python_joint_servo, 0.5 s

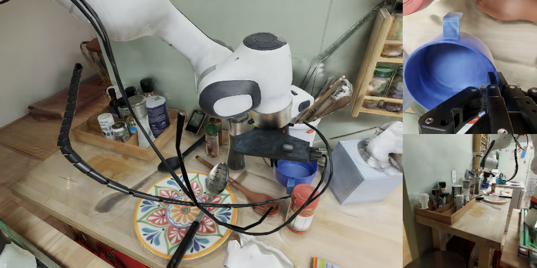R joints -35 28 -7 -110 21 151 -65, 517 -452 87, 23 -9 -97, -10 99 -11, 6. Camera 35 -540 528, 68 44 -58, 49 -87 -8
arm.servo_j([-0.606, 0.490, -0.126, -1.916, 0.362, 2.631, -1.138])
arm.gripper.move(0.006)

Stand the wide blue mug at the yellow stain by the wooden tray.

arm.servo_j([-0.590, 0.467, -0.141, -1.933, 0.343, 2.614, -1.105])
arm.gripper.move(0.000)
